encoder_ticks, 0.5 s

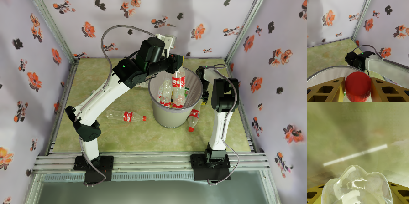R joints 1 125 91 -67 -3 20, 364 -288 21, -19 6 -98, -33 -94 1, 56. L joints -55 106 129 -44 -6 -23, 319 -104 444, 63 -69 -37, -60 -73 34, 28. Camera -180 -1 942, 51 -1 -86, -2 -100 0
2058,3471,3088,1287,2013,2279,56,1419,3252,3518,1544,1978,1781,28

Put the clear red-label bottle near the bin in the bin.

2058,3470,3088,1288,2012,2282,50,1394,3282,3465,1529,1952,1832,23
